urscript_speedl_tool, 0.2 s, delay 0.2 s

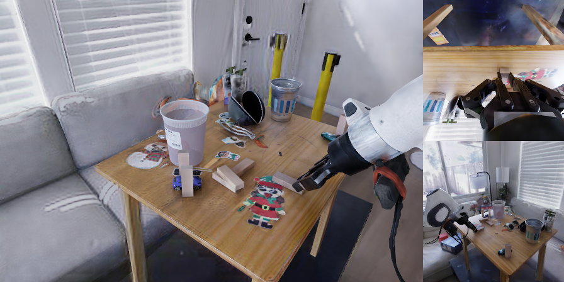R 206 412 496, -43 83 35, -64 0 -77, 24. Camera 434, 1 52 85, 100 -1 0

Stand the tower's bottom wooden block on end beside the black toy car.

speedl(in_tool([-0.044, -0.010, -0.058, -0.03, 0.04, -0.02]), a=5)
rq_move(254)
